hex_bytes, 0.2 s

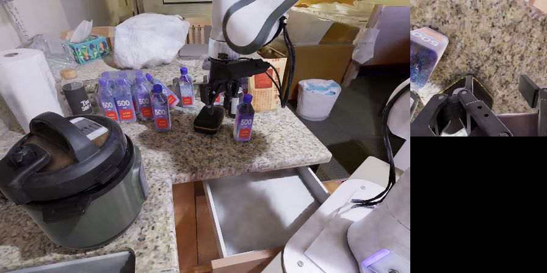R 43 369 617, -5 100 -1, -82 -5 -57, 60. Camera 522, 0 62 79, 100 0 0

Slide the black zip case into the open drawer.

6D676781982E7978A9515
